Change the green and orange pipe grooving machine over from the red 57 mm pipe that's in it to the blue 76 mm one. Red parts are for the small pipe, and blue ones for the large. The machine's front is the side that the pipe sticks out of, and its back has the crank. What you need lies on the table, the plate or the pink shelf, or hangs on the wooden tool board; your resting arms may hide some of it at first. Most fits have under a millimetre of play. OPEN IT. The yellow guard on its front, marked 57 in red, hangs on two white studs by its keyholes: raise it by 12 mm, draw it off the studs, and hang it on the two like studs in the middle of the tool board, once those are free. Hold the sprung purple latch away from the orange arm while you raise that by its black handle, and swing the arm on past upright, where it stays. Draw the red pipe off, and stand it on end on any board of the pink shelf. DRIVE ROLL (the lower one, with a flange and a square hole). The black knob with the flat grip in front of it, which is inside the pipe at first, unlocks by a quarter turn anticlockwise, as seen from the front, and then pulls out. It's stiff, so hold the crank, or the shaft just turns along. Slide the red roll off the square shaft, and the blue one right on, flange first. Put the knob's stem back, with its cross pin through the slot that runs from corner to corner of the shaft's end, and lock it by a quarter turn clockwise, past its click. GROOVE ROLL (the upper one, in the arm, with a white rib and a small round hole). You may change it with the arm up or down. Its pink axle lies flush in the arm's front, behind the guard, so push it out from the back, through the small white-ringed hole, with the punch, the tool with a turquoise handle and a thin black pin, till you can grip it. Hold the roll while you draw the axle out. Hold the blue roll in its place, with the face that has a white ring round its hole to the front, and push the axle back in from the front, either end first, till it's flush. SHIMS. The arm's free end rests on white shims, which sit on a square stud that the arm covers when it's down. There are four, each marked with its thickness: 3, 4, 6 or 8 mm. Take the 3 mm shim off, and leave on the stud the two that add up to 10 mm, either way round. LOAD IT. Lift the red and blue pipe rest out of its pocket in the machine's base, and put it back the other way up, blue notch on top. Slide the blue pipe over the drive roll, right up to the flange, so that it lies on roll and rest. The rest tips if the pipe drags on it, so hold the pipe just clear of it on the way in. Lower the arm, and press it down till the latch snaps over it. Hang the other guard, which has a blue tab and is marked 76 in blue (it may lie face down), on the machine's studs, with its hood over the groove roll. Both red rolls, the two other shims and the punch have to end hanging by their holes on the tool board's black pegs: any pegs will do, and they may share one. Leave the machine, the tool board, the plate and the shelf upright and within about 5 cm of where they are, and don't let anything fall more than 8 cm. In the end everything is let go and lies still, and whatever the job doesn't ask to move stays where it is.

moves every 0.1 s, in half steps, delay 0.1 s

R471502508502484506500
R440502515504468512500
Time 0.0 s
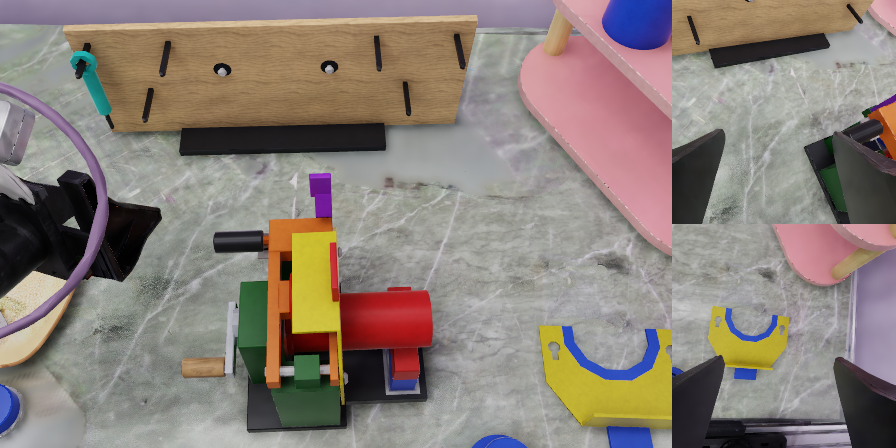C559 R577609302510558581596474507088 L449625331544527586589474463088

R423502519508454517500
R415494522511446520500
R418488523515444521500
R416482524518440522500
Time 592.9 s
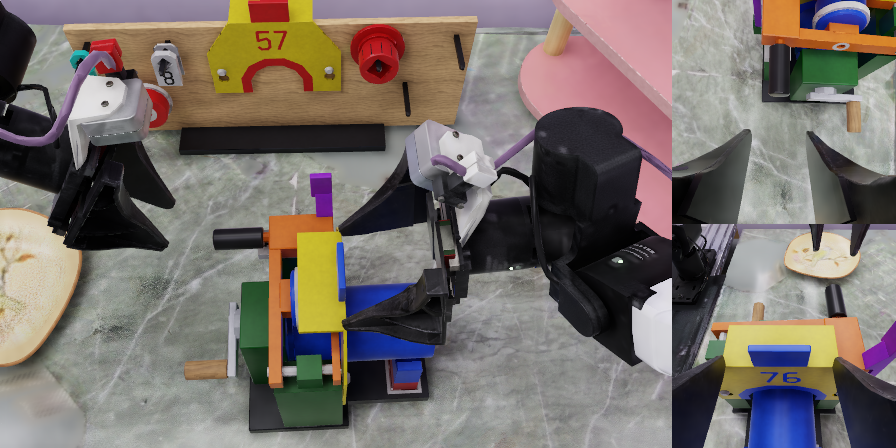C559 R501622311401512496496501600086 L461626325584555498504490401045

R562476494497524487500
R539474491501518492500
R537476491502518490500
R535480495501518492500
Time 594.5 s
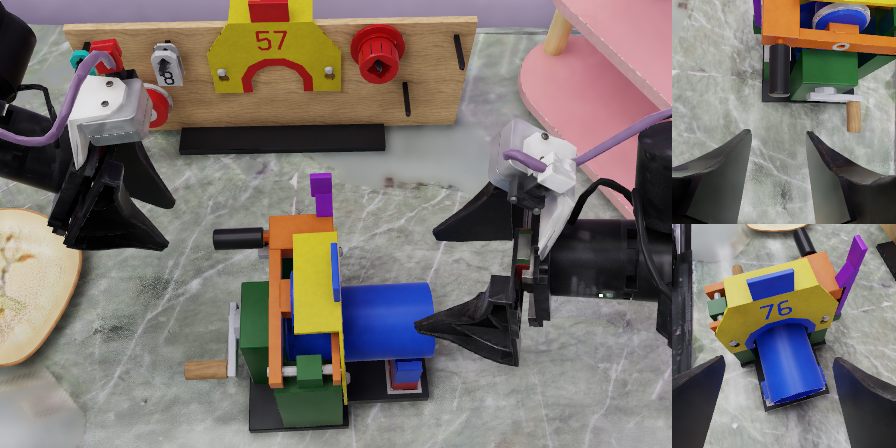C559 R517619309406528520522504597086 L461626325584555498504490401045

R496480495504496505500
R497488497
R497496500
hold
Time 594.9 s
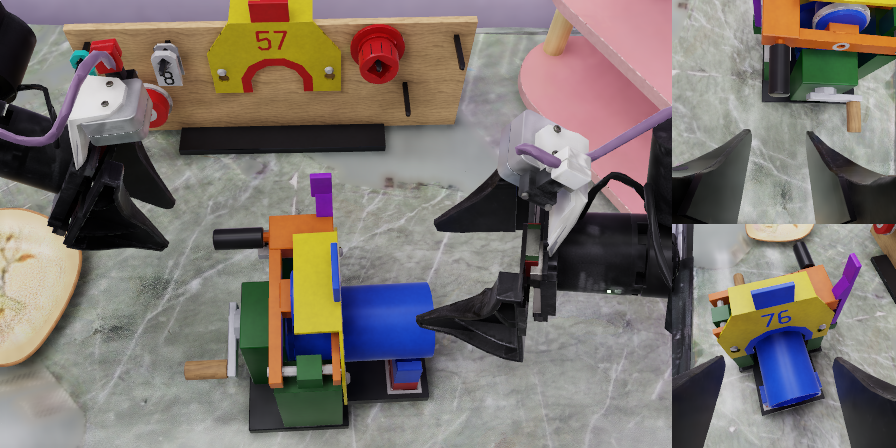C559 R517615309405525520521501598086 L461626325584555498504490401045

R498506501
R500506503
R500506503
R501506502
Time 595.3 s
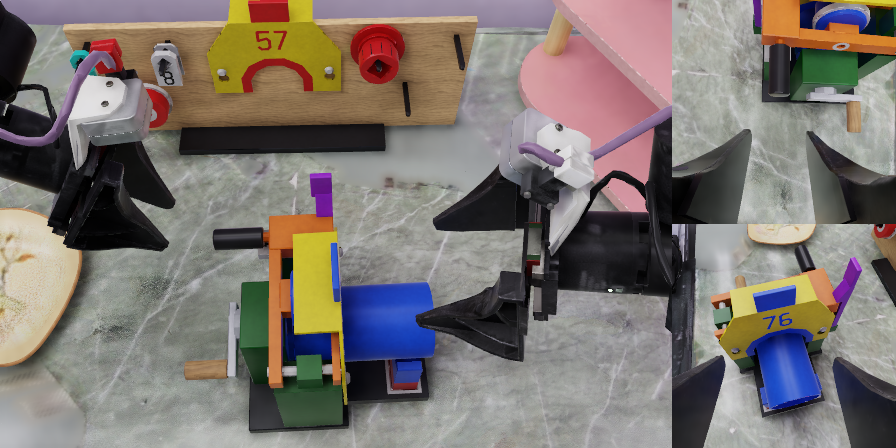C559 R516614309405524520520501598086 L461626325584555498504490401045

R500506500
R500504500
hold
hold
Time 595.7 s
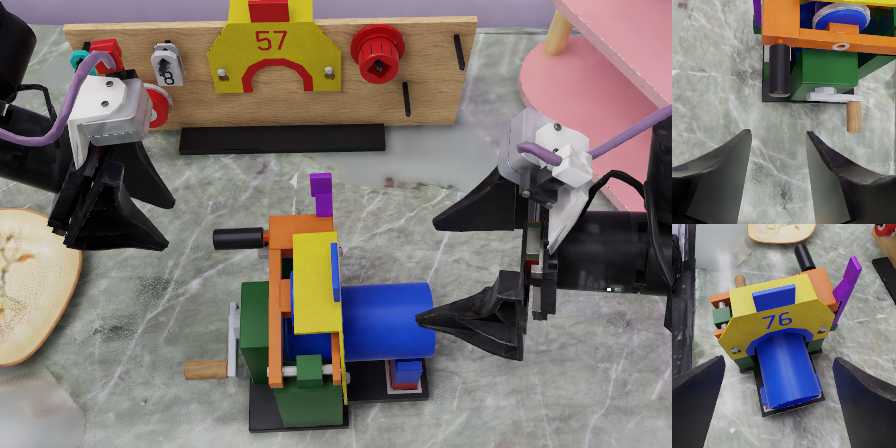C559 R516614309405524520521501598086 L461626325584555498504490401045

hold
hold
hold
hold
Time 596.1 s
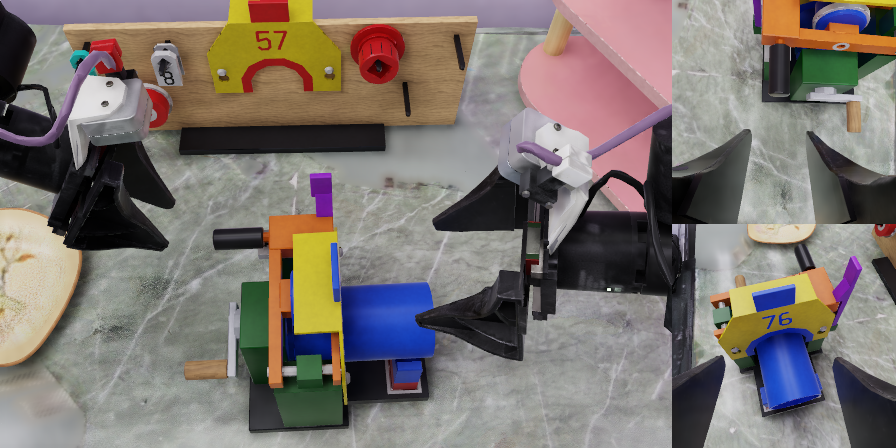C559 R516614309405524520521501598086 L461626325584555498504490401045

hold
hold
hold
hold
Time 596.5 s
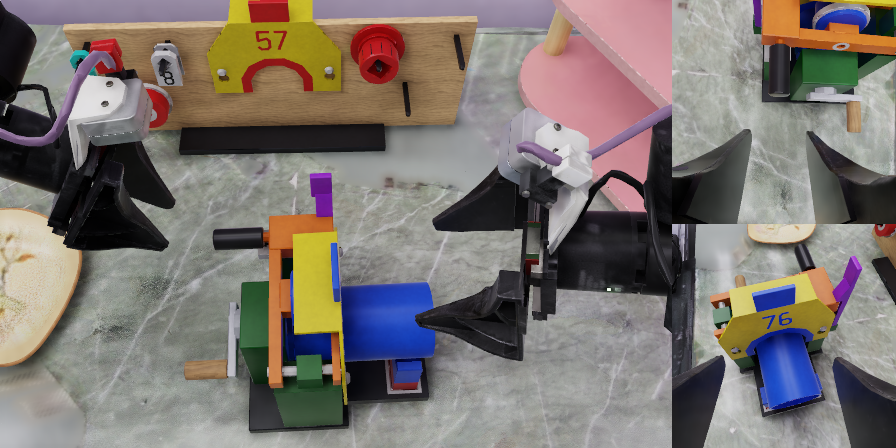C559 R516614309405524520521501598086 L461626325584555498504490401045

hold
hold
hold
hold
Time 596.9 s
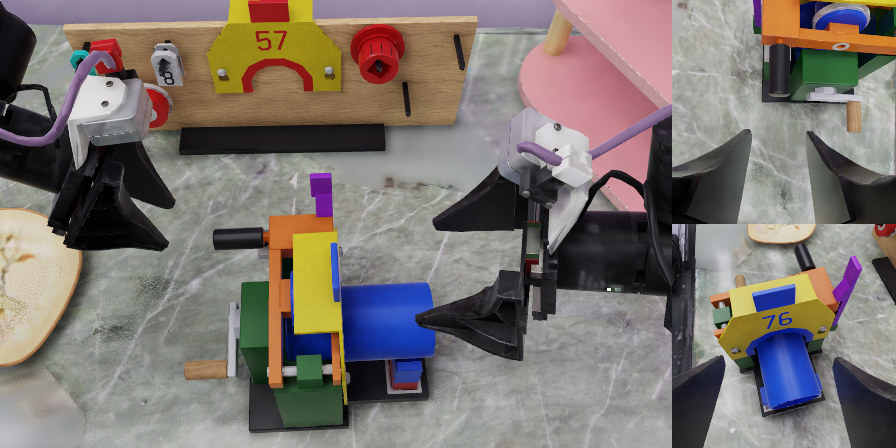C559 R516614309405524520521501598086 L461626325584555498504490401045

done
